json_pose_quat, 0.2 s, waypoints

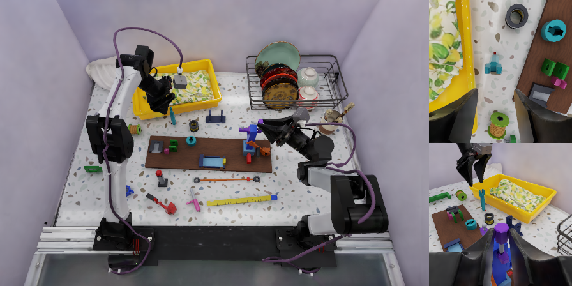R 331 -156 225, 59 79 19, 80 -60 0, 17. L 464 191 138, 11 -49 -87, -97 -24 1, 46. Camera -159 8 966, 49 -1 -87, 0 -100 1
{"right": {"position": [0.331, -0.156, 0.225], "rotation": [0.349, -0.568, -0.284, -0.689], "gripper": 0.017}, "left": {"position": [0.464, 0.191, 0.138], "rotation": [0.161, 0.760, -0.597, 0.201], "gripper": 0.046}}

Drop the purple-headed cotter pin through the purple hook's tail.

{"right": {"position": [0.331, -0.156, 0.224], "rotation": [0.350, -0.570, -0.281, -0.688], "gripper": 0.002}, "left": {"rotation": [0.162, 0.759, -0.598, 0.202]}}
